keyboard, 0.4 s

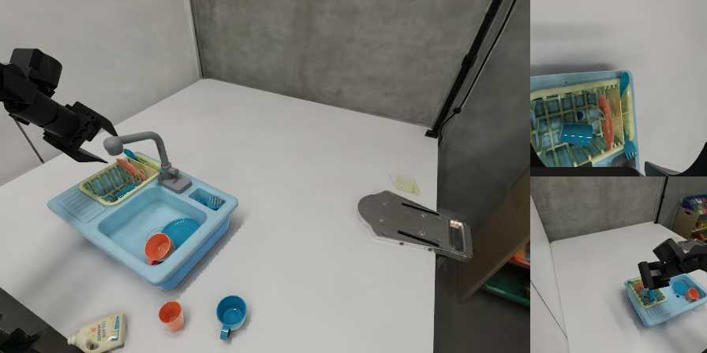R -358 371 530, 13 82 56, 51 -54 67, 58. Camera 576, 1 65 76, 100 -1 0

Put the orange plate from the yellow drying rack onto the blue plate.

-
